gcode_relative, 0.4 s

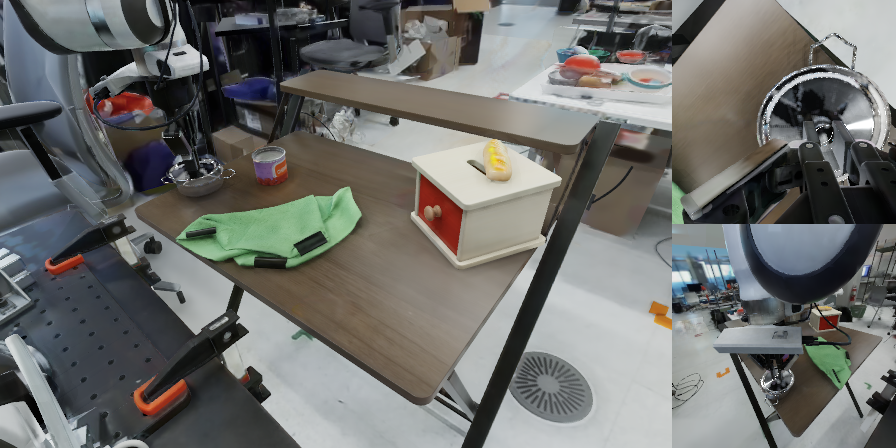R 533 335 58, -3 -1 -100, 62 78 -3, 17. Camera 275 -385 393, 53 62 -58, 73 -68 -6

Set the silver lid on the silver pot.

G91 G1 X-0.3 Y0.3 Z0.5 A0.1 B0.1 C-0.1 S0.0
